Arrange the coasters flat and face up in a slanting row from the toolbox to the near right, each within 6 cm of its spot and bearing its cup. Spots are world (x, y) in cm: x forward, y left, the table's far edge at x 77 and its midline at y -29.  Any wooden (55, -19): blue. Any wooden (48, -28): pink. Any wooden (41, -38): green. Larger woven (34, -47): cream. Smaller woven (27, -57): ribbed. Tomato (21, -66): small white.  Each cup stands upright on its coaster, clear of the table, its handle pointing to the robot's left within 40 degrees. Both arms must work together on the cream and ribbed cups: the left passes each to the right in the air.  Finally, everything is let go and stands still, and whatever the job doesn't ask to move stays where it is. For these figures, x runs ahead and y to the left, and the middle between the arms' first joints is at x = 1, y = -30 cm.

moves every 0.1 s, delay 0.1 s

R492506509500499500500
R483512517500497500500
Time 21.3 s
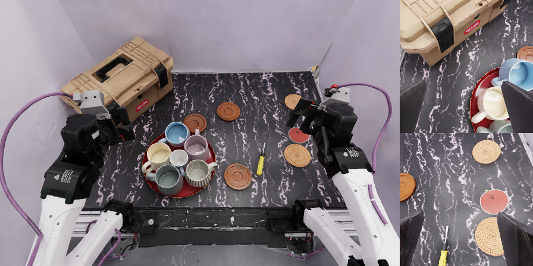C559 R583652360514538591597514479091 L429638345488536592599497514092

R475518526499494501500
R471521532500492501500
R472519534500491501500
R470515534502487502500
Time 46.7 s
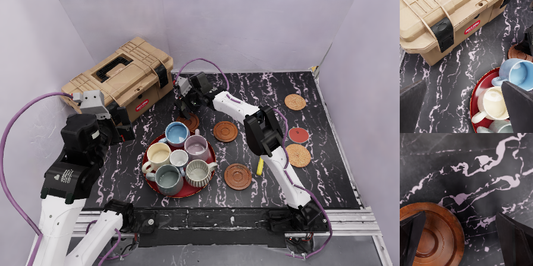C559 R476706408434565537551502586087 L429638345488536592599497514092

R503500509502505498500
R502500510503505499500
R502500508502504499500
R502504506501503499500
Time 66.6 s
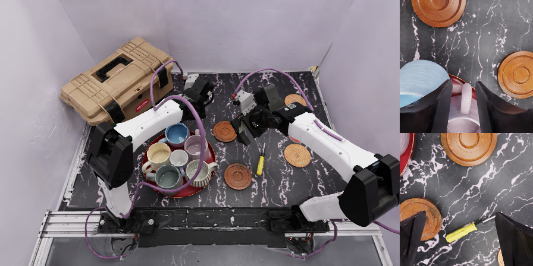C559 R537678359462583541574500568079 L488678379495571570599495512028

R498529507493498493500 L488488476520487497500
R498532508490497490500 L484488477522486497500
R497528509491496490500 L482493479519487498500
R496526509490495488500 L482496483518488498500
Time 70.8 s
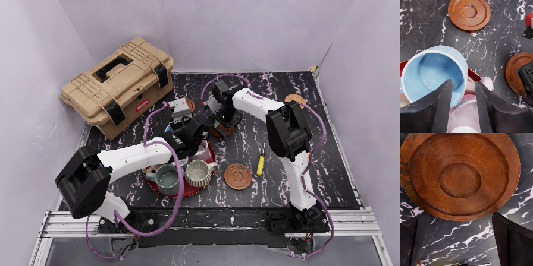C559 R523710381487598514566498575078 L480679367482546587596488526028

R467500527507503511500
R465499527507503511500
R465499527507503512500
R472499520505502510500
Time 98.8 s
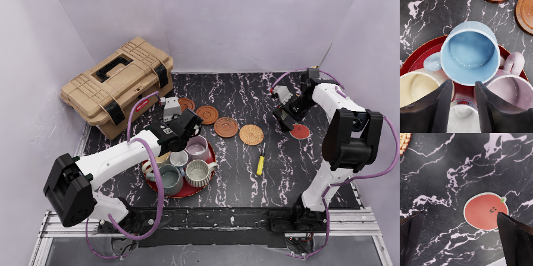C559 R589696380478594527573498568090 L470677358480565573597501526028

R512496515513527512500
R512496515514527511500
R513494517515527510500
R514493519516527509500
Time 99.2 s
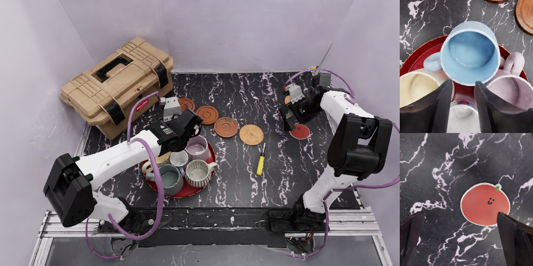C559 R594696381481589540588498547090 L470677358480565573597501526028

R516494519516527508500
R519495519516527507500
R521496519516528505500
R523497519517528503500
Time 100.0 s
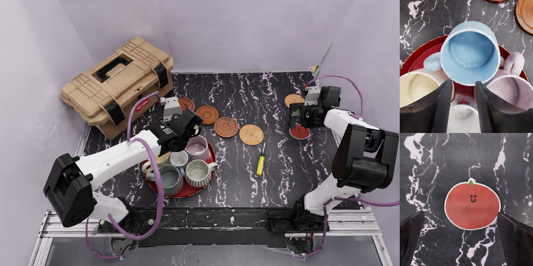C559 R602700383500579562600500500090 L470677358480565573597501526028

R512497517510510500500
R510499515509507500500
R508502513507505500500
R507507510506504500500
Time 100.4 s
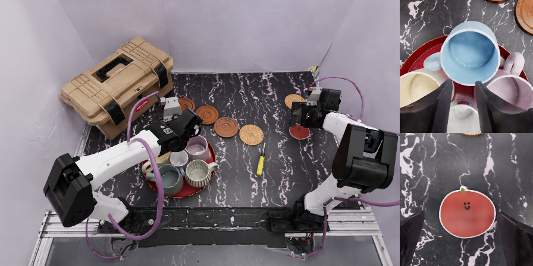C559 R604700385504575566600500493090 L470677358480565573597501526028

R507509509505504500500
R507509508504504500500
R506507508503503500500
R506506508502502500500
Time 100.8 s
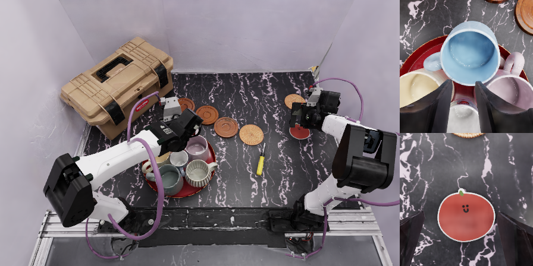C559 R605700385506573568600499491090 L470677358480565573597501526028

R505507507
R505507507
R504507507
R504506506
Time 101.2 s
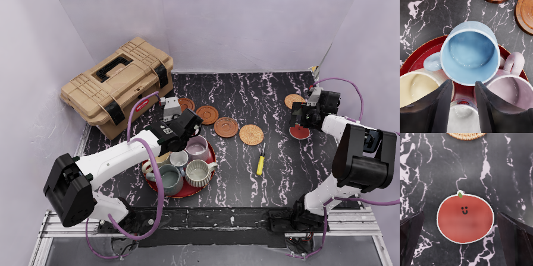C559 R605702386507573568600500491090 L470677358480565573597501526028

R503502504
R502498504
R501497503
R500498502
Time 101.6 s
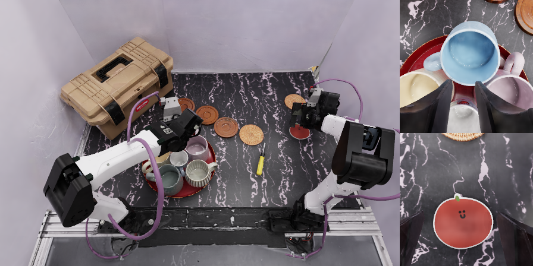C559 R606702387507572569599500490090 L470677358480565573597501526028

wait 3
R500504500
R500509500
R500514501
R500518500
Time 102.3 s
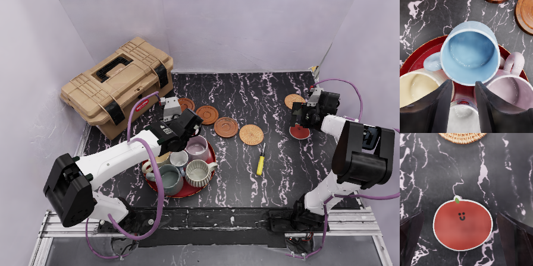C559 R606703388507572569599500490090 L470677358480565573597501526028

R500520497
R499520496
R499517494
R499515493
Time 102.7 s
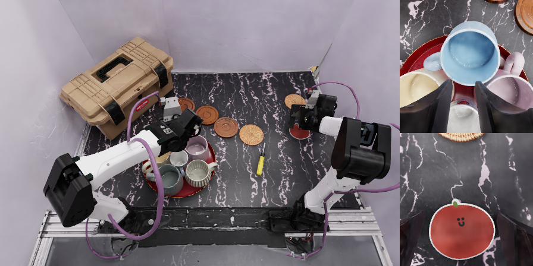C559 R606708388507572569599500490090 L470677358480565573597501526028

R498512487
R498511483
R497509478
R497506476
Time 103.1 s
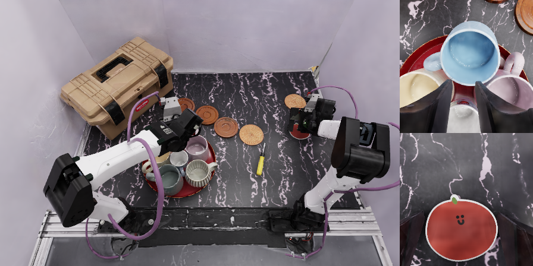C559 R606710386508571570599499489090 L470677358480565573597501526028

R497506476
R496506479497500501500
R496506485496499501500
R496506486496499501500
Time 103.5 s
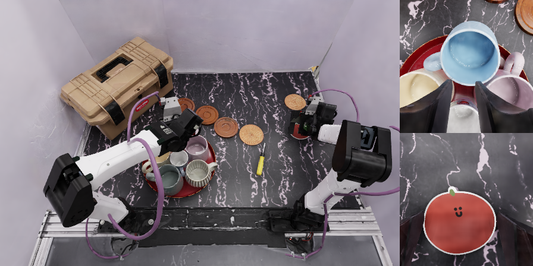C559 R607710384509569572599499488090 L470677358480565573597501526028

R496506486496499501500
R496506486496499501500
R496506487496499501480
R496506489496499501480
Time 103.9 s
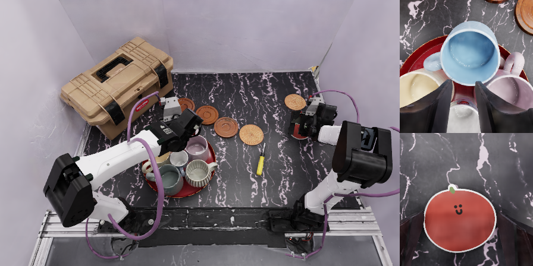C559 R606710382509570571599499488089 L470677358480565573597501526028

R497505492496499501483
R497505494497499501483
R497505494497499501483
R497495495
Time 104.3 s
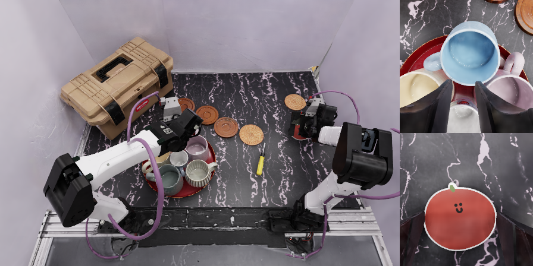C559 R606710381509570571599499489088 L470677358480565573597501526028

R498484496
R498474497
R500464503
R502464511504500499490
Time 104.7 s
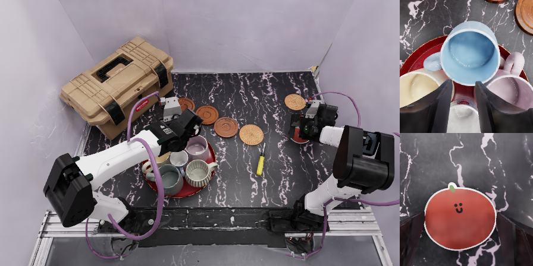C559 R604708375507577563599501489088 L470677358480565573597501526028

R504467518508500498490
R505473521509500498490
R505477522509500498490
R506476524510500497490
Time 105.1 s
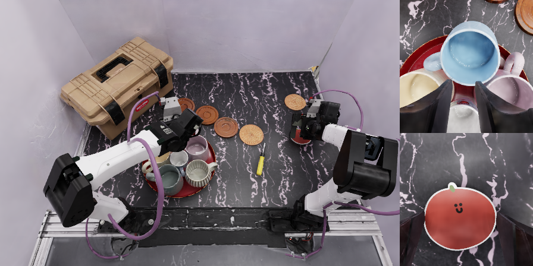C559 R604707373506579561599501489088 L470677358480565573597501526028

R507475526512500497490
R507477525511500497490
R505482519509500498490
R503488513507500498490
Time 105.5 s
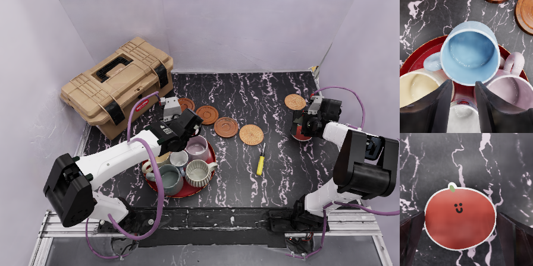C559 R605702379507574567599500489088 L470677358480565573597501526028

R501492507505500499490
R500497503
hold
R499503498
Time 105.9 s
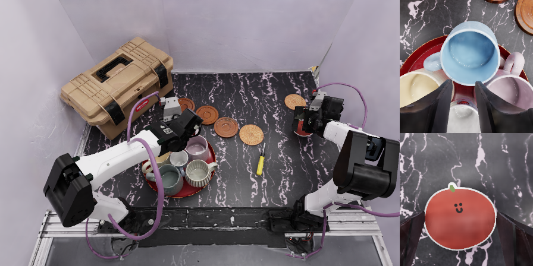C559 R606700381508571570599499489088 L470677358480565573597501526028

R498505496
R498505496
R498505496
R499505496
R499505496
R499504496
R499503497
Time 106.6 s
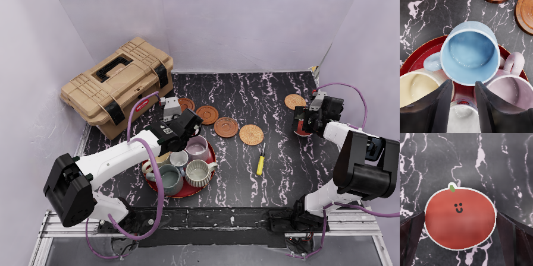C559 R606701380508571570599499489088 L470677358480565573597501526028

R500502498
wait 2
R498498491
R497496482
R496490469499499500490
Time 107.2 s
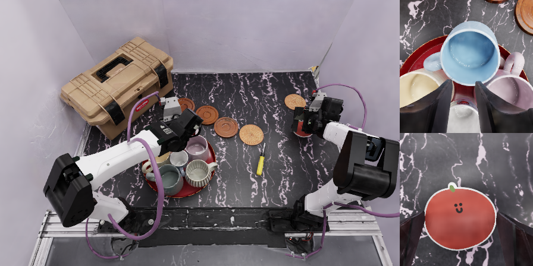C559 R605701377508572569599500489088 L470677358480565573597501526028

R496484461
R498485467
R497487464499497500490
R495491461497495500490
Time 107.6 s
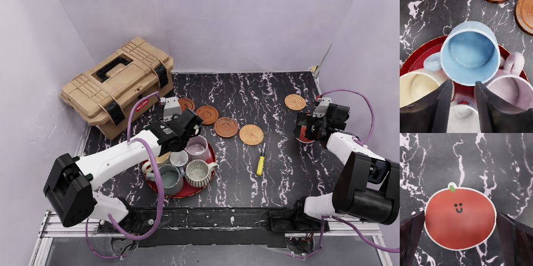C559 R604694369508569572599500489088 L470677358480565573597501526028

R494493454496495500490
R493490452496494500490
R492489452496493500490
R492492452495493501490
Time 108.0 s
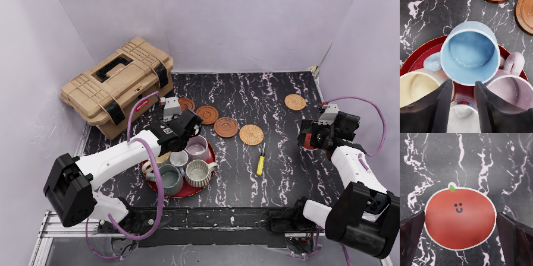C559 R604688355507568573600499491088 L470677358480565573597501526028

R490497449494492501490
R488500447493492502490
R487504456493492502490
R487512463493492502490
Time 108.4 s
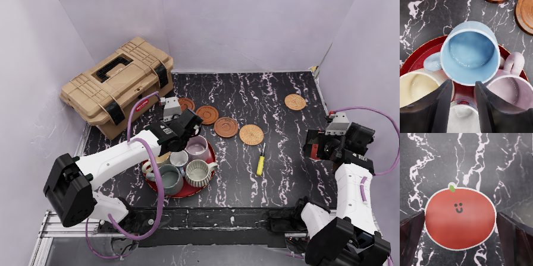C559 R604684343507568573600497493088 L470677358480565573597501526028

R487520470493492503490
R490535478494493503490
R493542486495495503490
R494533495497495502490
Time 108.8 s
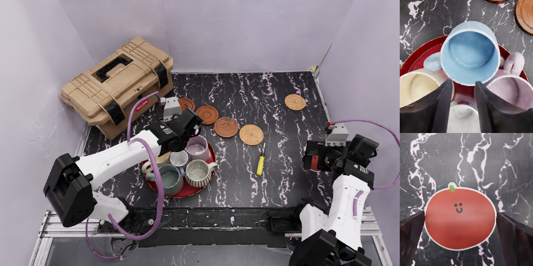C559 R601692335503572570600500497088 L470677358480565573597501526028

R498528502500496500490
R503521507502497498490
R503523507502497498490
R502522506501497499490
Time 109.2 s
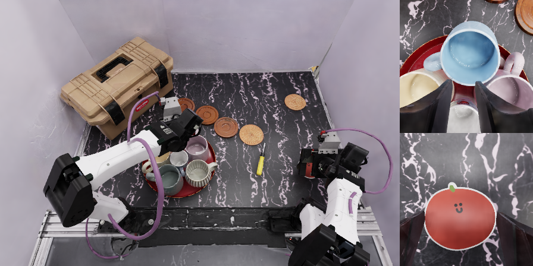C559 R600700334501573569600501498088 L470677358480565573597501526028

R503517506502497498490
R503513506502498498490
R502510506503498498490
R502509506502498499490
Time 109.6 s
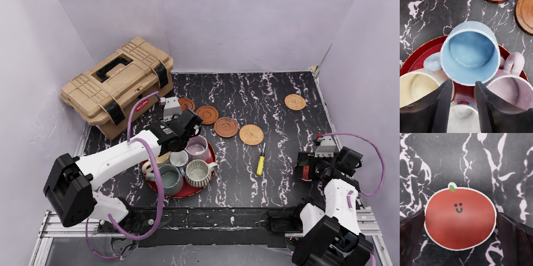C559 R600706334501573569600500498088 L470677358480565573597501526028

R502510504
R501511503
R500510503
R501506503
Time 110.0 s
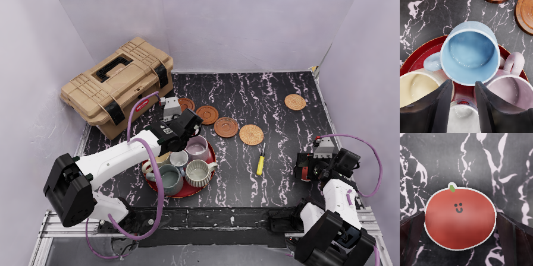C559 R600709334501573569600500498088 L470677358480565573597501526028

R501503503
R500502503
R500502502
R499503501
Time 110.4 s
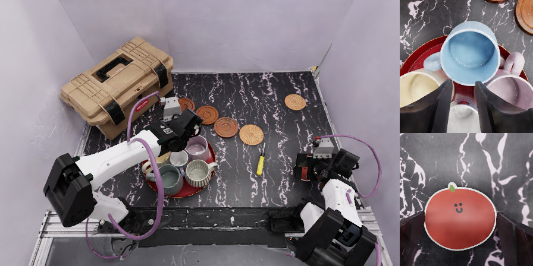C559 R601709335501572570600500498088 L470677358480565573597501526028

R499503500
R499503500
hold
hold
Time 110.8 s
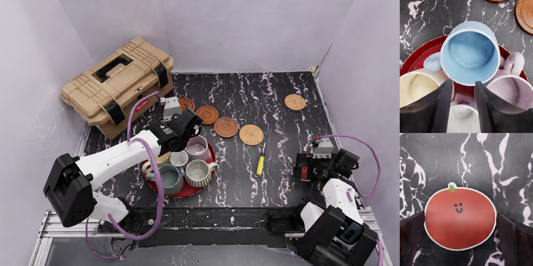C559 R601710335500572569600500500088 L470677358480565573597501526028

hold
hold
hold
R500500500500500500514
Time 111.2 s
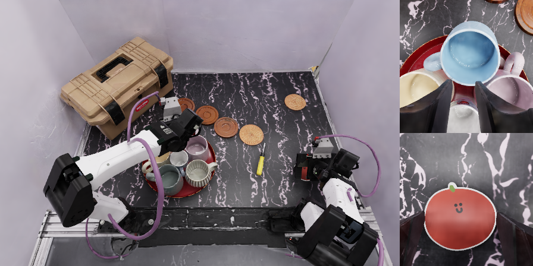C559 R601710335500572569600500500088 L470677358480565573597501526028

hold
hold
hold
hold
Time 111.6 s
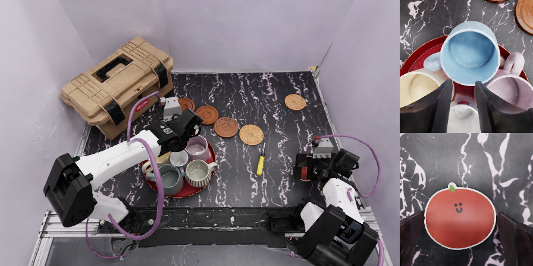C559 R601710335500572569600500500090 L470677358480565573597501526028

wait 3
R499490499
R499480499
R500471501
R502463506
R503467518499502500500
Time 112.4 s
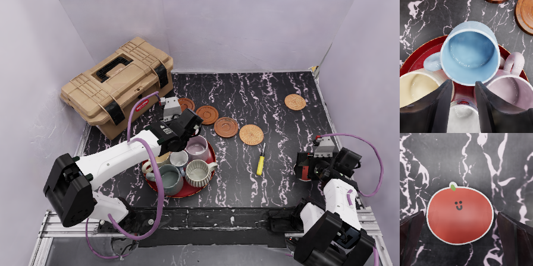C559 R601704336501571571600499500090 L470677358480565573597501526028

R502474528497503501500
R501485523497503501500
R506489529497506501500
R512488534499509499500
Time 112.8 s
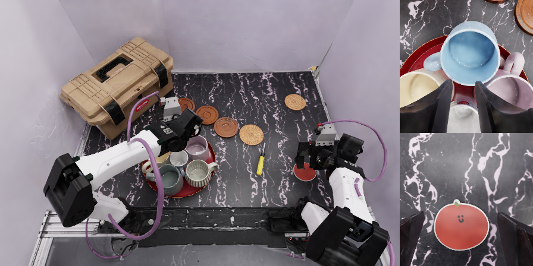C559 R600700342497574567600502502090 L470677358480565573597501526028

R514481548501509497500
R514481542502508496500
R515482542503509496500
R515483543503509496500
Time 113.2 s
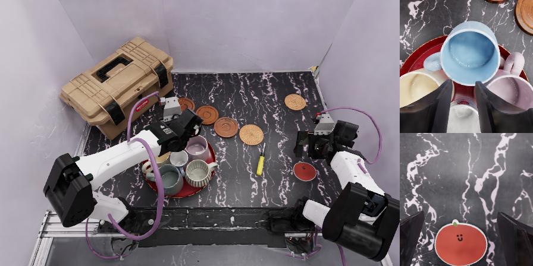C559 R601698353499575566600502499090 L470677358480565573597501526028

R514483551502509497500
R512485543502508497500
R513485543502508497484
R513486544502509497484
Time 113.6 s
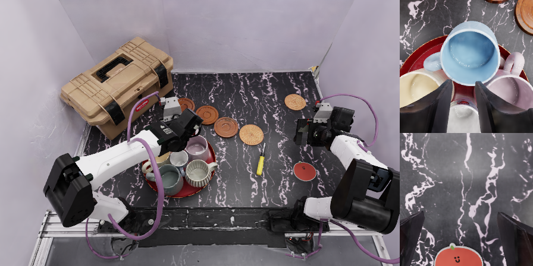C559 R604696366502576565600502494082 L470677358480565573597501526028

R513486551502509497488
R510488542502508497500
R510488541502508497500
R510487543502508497500
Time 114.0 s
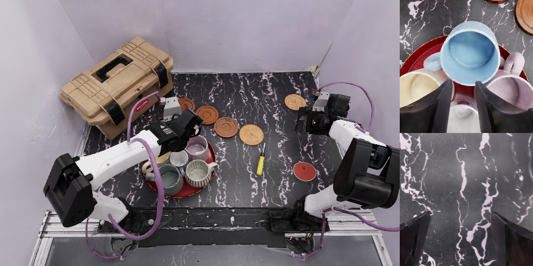C559 R605696378505576565600502491075 L470677358480565573597501526028

R512487551501508498500
R509490540500507498500
R508492537499507498500
R507494535498508498500
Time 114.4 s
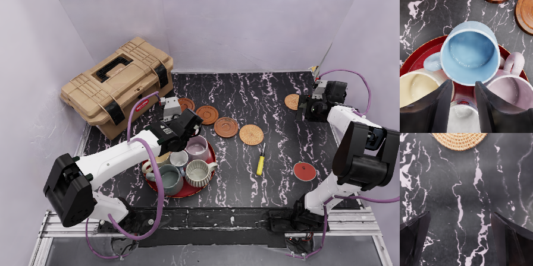C559 R608694391507576565599502487075 L470677358480565573597501526028

R508493544498508498500
R506495535498507498500
R506496533498508499500
R506496533497508499500
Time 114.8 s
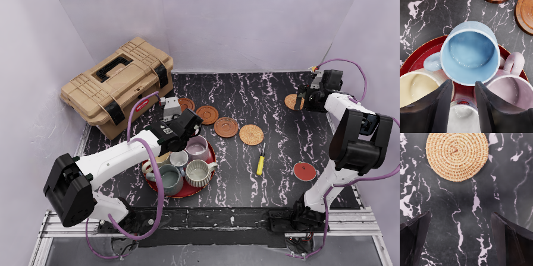C559 R609694402509576564599502485075 L470677358480565573597501526028

R508495543498508499500
R506496535498507498500
R504499532497507498500
R504500531496508498500
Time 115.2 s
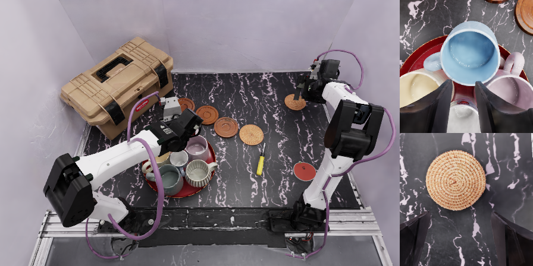C559 R611695414511577563598502481075 L470677358480565573597501526028

R506499541497508498500
R506502540497508498500
R504505532496508499500
R503505524496507499500
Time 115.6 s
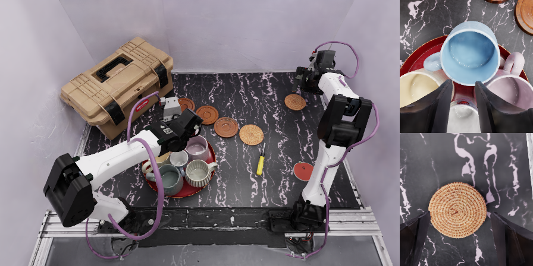C559 R613696428513577563597502477075 L470677358480565573597501526028

R502504518496507499500
R501504513497506498500
R501504510497506498500
R500502505497505498500
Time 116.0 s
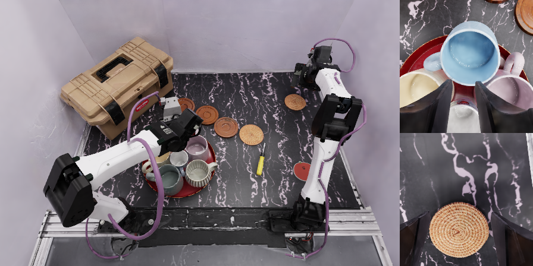C559 R614699434514578561597502474075 L470677358480565573597501526028

R499502503498504498500
R499502501498504498500
R499503501499504497500
R499506501499504497500
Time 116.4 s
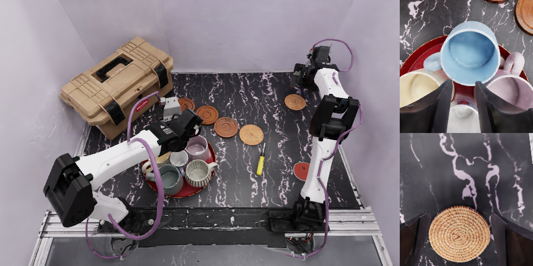C559 R614700435514579560596502474075 L470677358480565573597501526028

R499507502499504497500
R499506502500503497500
R499505502500503498500
R499504501500503498500
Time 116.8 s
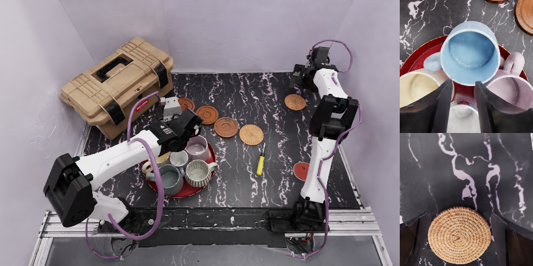C559 R614702435515579559596502473075 L470677358480565573597501526028

R499501502500503498500
R499501502500503498500
R499501502500503498500
R499500502500503498500
R499500502500502498500
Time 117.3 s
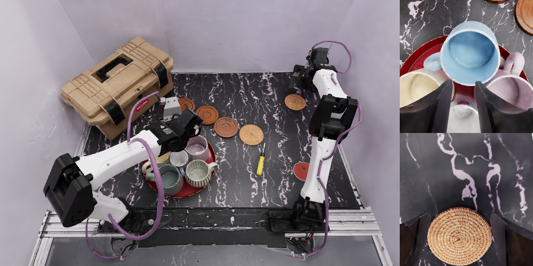C559 R614702435516579559596501472075 L470677358480565573597501526028

hold
R502498501
R503496501
R503496501
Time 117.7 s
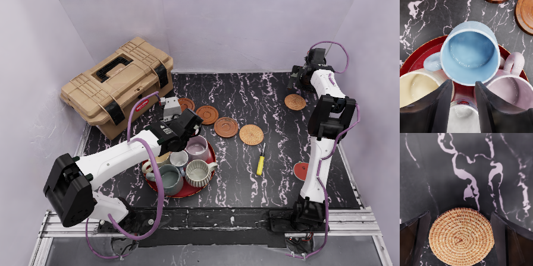C559 R614703435518579558596500471075 L470677358480565573597501526028

R502496501
R502496501
R502501501
R501507501
R501512501
R500518500
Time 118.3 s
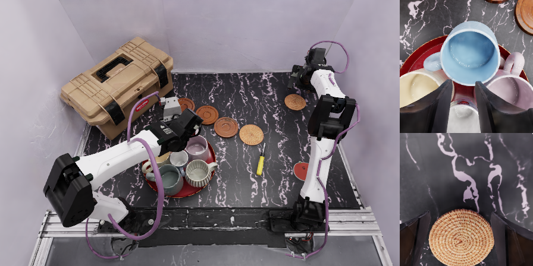C559 R614703436518578560596500471075 L470677358480565573597501526028

R500523497
R500525496497500501500
R500525495497500501500
R500523495497500501500
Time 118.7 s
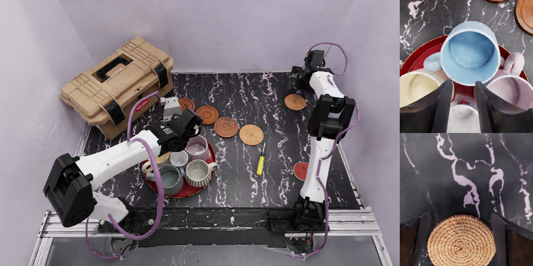C559 R614707437518578560596500471075 L470677358480565573597501526028

R498517490
R496511486
R492508478
R490500474
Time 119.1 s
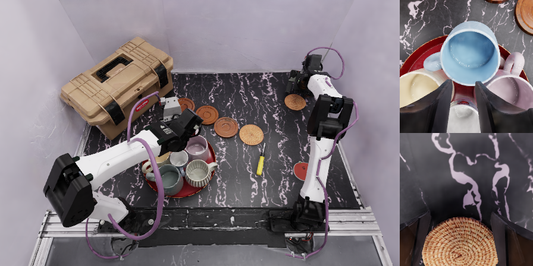C559 R614710435519577561596500471075 L470677358480565573597501526028

R487502466
R485502463497500501500
R483502464497499501500
R482502463497499501500
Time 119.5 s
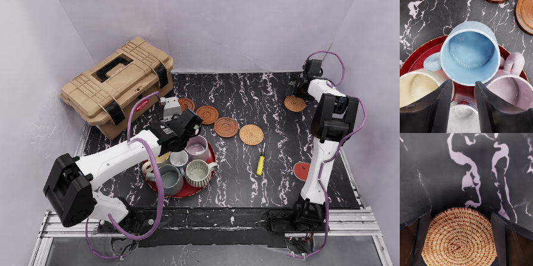C559 R612710428519576561596499471075 L470677358480565573597501526028

R482502463496499502500
R482502463496499502500
R482502462496499502500
R481502462496499502500
